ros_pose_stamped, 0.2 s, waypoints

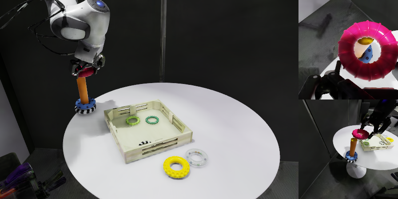R 536 301 210, 2 56 -83, 100 -3 0, 83. Camera 183 -484 522, 60 64 -47, 73 -68 0
pose: {position: {x: 0.5356, y: 0.3012, z: 0.2100}, orientation: {x: -0.687, y: -0.666, z: -0.210, w: 0.202}}
gripper: {position: 0.0829}

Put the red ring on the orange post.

pose: {position: {x: 0.5420, y: 0.3244, z: 0.2119}, orientation: {x: -0.685, y: -0.667, z: -0.208, w: 0.206}}
gripper: {position: 0.0617}
